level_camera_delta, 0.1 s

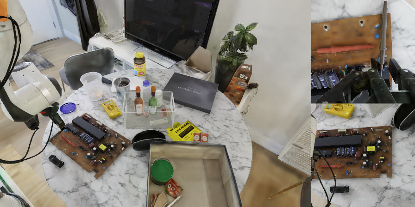R -435 693 573, 6 100 5, -74 1 68, 26. Camera 745, 2 68 73, 100 -3 0

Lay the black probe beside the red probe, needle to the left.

R497510502500500501500
